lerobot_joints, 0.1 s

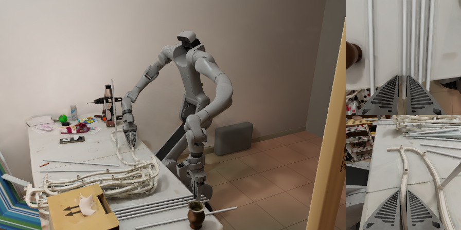R joints -92 -61 -17 -106 17 -7 40, 198 -150 19, 23 67 -71, 94 -33 0, 15. L joints 49 71 35 -75 -20 65 -52, 223 592 39, -3 1 -100, -27 -96 0, 19. Base. Camera 1039 1576 941, -53 -78 -34, -83 56 0
{"right_j1.pos": -91.6, "right_j2.pos": -60.8, "right_j3.pos": -17.2, "right_j4.pos": -106.0, "right_j5.pos": 17.0, "right_j6.pos": -7.2, "right_j7.pos": 40.2, "right_grip.pos": 13, "left_j1.pos": 49.0, "left_j2.pos": 71.1, "left_j3.pos": 35.0, "left_j4.pos": -74.7, "left_j5.pos": -20.2, "left_j6.pos": 65.5, "left_j7.pos": -52.0, "left_grip.pos": 16, "forward.pos": 0.0, "left.pos": 0.0, "turn_left.pos": 0.0}

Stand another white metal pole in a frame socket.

{"right_j1.pos": -91.6, "right_j2.pos": -60.8, "right_j3.pos": -17.2, "right_j4.pos": -106.0, "right_j5.pos": 17.0, "right_j6.pos": -7.2, "right_j7.pos": 40.2, "right_grip.pos": 7, "left_j1.pos": 47.9, "left_j2.pos": 70.2, "left_j3.pos": 36.3, "left_j4.pos": -73.6, "left_j5.pos": -19.1, "left_j6.pos": 65.4, "left_j7.pos": -52.7, "left_grip.pos": 16, "forward.pos": -0.1, "left.pos": 0.1, "turn_left.pos": 0.0}
